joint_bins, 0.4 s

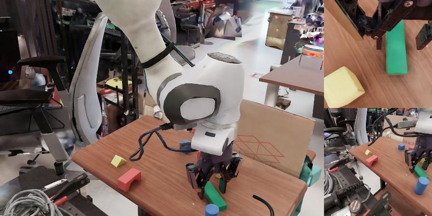R joints 11 36 -21 -122 27 154 88, 547 -112 23, 0 0 -100, -88 47 0, 56. Camera 52 -398 546, 66 60 -46, 67 -74 0

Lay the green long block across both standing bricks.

128 127 127 128 128 127 128 0
